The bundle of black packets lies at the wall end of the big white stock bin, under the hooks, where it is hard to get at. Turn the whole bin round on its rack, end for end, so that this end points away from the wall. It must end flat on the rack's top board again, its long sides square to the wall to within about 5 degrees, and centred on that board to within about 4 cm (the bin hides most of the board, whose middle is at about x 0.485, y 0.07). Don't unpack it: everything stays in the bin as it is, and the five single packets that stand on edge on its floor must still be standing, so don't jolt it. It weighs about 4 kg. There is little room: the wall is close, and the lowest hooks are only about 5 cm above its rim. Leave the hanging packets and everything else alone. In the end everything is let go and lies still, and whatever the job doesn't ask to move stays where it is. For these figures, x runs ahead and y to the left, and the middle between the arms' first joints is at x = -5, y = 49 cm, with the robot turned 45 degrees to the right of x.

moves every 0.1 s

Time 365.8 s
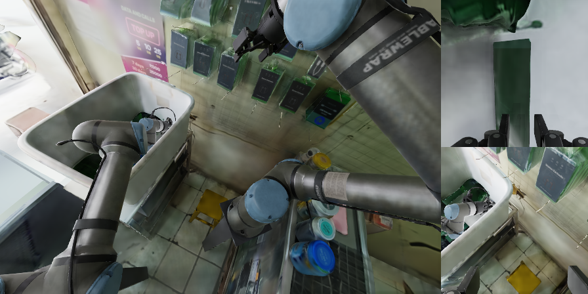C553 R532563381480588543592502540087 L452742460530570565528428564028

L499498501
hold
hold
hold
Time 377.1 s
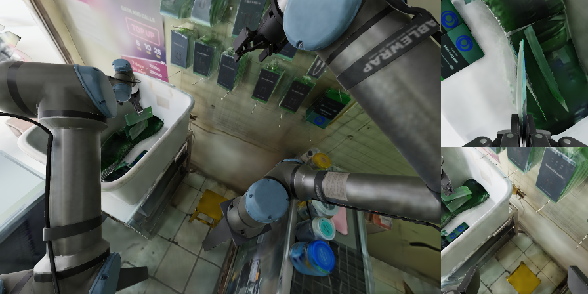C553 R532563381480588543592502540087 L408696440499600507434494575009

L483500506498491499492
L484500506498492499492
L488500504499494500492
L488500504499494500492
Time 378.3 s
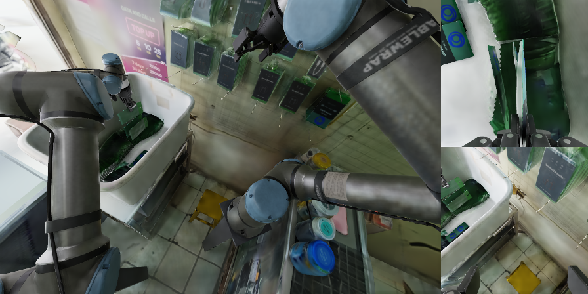C553 R532563381480588543592502540087 L394697445499600502417498556009

L489501504499494499492
L491501504499495500492
L492501503499496500492
L492501503499496500492
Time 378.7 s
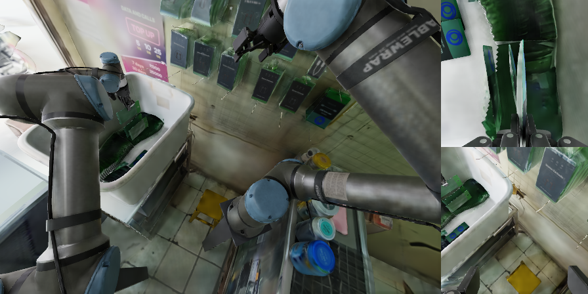C553 R532563381480588543592502540087 L391697447499600501414499551009

L493500502500496499492
L494500502500497500492
L495500502500498500492
L494500503500498500492
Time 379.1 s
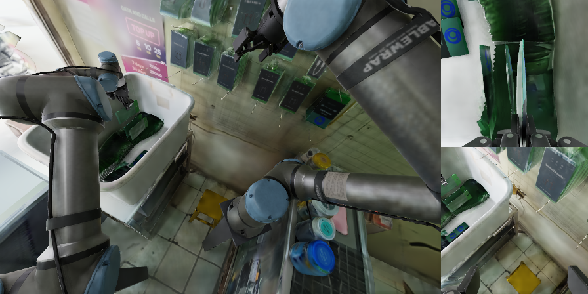C553 R532563381480588543592502540087 L389697447499600501412499548009

L495501502499497499492
L495501502
L496500502500498500492
L496500501
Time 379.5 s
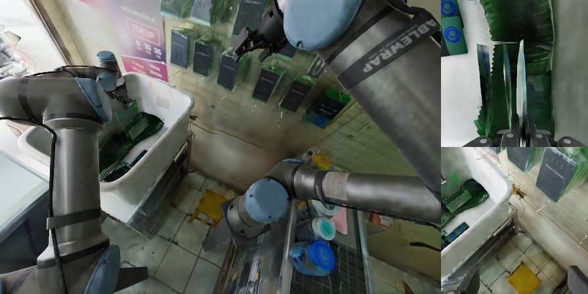C553 R532563381480588543592502540087 L388698448500600500411500545009

L497500501500498500492
L496499501
L496499502499498500492
L496501501
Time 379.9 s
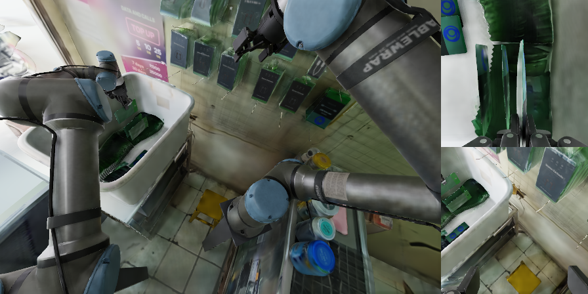C553 R532563381480588543592502540087 L387698448500600500410500544009

L497500501500498500492
L497500501
L496500501500498500492
L496499502
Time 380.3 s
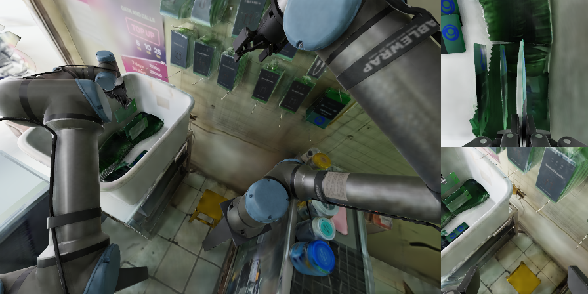C553 R532563381480588543592502540087 L386698449500600500409500542009

L497501501500498500492
L497501501
L498500501
hold
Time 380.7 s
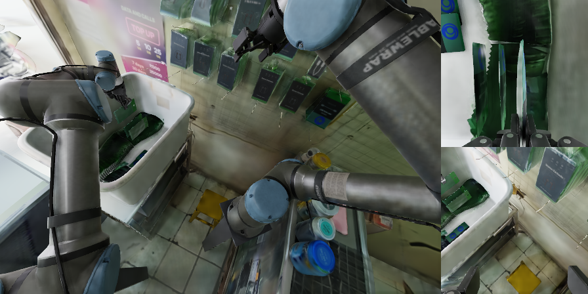C553 R532563381480588543592502540087 L385698449500600500409500541009

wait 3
L499502500
L499504500
L499510500
L500514501
L500516500
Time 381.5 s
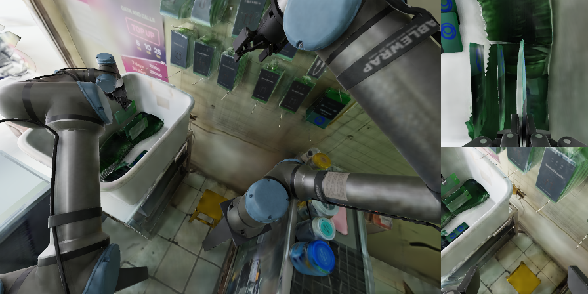C553 R532563381480588543592502540087 L385702449500600500409500541009

L500512501
L500512500
L500515500
L500516500
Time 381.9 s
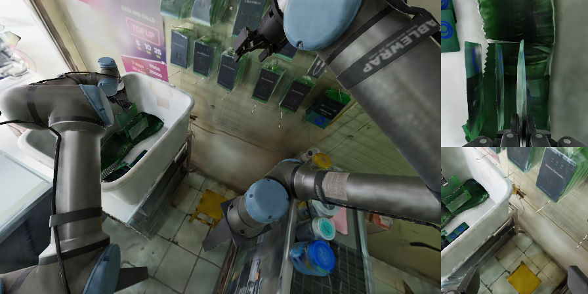C553 R532563381480588543592502540087 L385707449500600500409500541009

L500517500
L499510501
L499510501
L499512501
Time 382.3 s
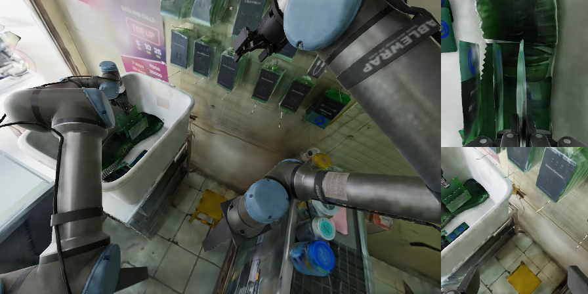C553 R532563381480588543592502540087 L385711449500600500409500541009

L500516500
L500515501
L500510500
L500510501
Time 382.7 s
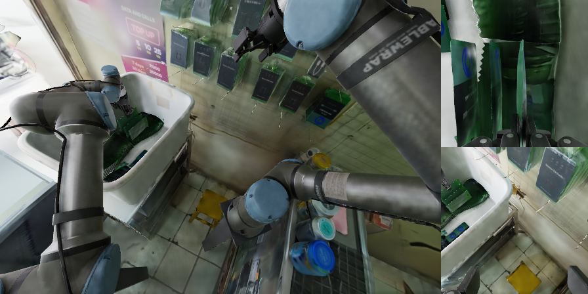C553 R532563381480588543592502540087 L385716449500600500409500541009

L500509500
L500511500
L500509500
L500509500
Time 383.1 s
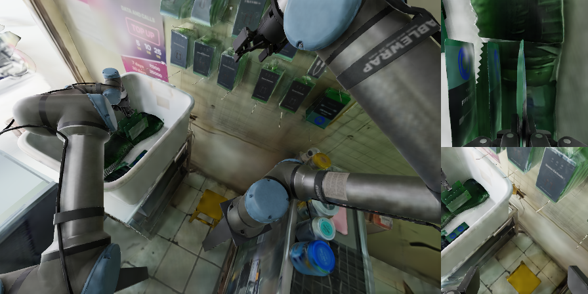C553 R532563381480588543592502540087 L385720449500600500409500541009

L499507501
L499507501
L500506501
L500506501
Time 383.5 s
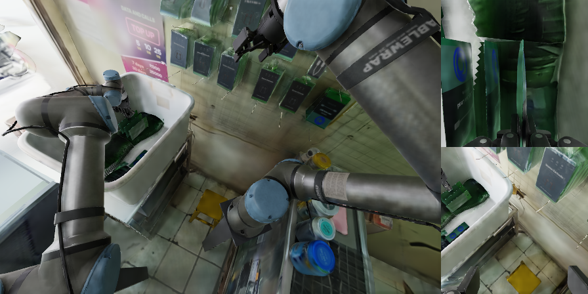C553 R532563381480588543592502540087 L385722449500600500409500541009

L500505501
L500504500
L500503500
L500503500
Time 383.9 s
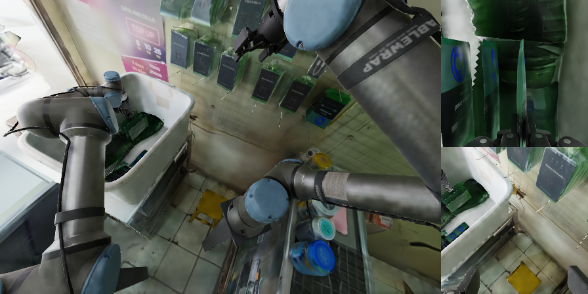C553 R532563381480588543592502540087 L385724449500600500409500541009

L500504500
L500503501
L500502501
L500502501
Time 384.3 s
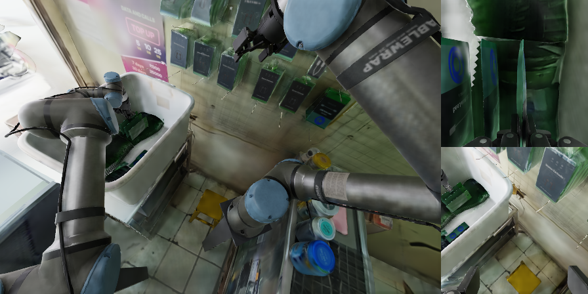C553 R532563381480588543592502540087 L385725449500600500409500541009

L500502500
hold
L500502500
L500503500
